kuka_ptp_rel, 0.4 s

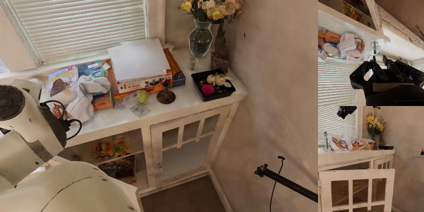R joints 4 8 7 -104 -4 151 2, 734 144 211, 60 12 -79, -21 98 -1, 34. Camera 168 -11 754, 55 -34 -76, -53 -85 -1

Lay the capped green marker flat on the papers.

PTP_REL {A1 1.22, A2 12.63, A3 -0.47, A4 15.32, A5 -1.45, A6 -6.86, A7 0.53}
GRIP(34.1)
